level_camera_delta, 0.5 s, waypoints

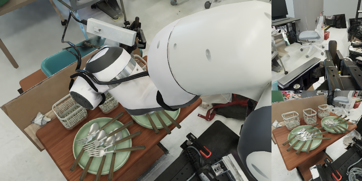R 1 518 596, 39 11 91, 92 1 -39, 14. Camera 822, 0 84 55, 100 0 0

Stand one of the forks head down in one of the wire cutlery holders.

R493507507501500498487
